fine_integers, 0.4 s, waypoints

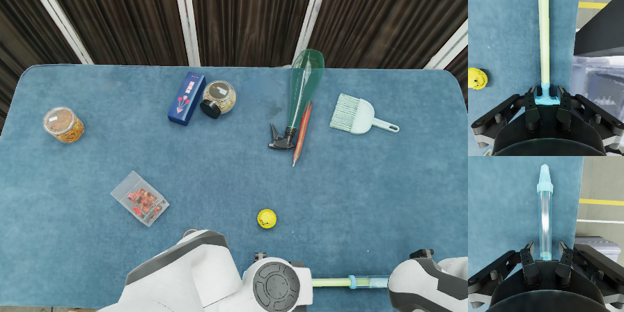R 280 -431 31, 0 0 -100, -99 -10 0, 56. L 239 -66 28, -1 0 -100, -100 -9 1, 46. Camera 242 -3 844, 36 3 -93, 10 -100 1
28039,-43126,3110,23321,-21045,54,5577,23865,-6637,2792,23184,-21163,-81,4627

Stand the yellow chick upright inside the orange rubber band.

28013,-43113,5553,23344,-20991,15,5621,24346,-7710,5210,23286,-21067,-72,4623
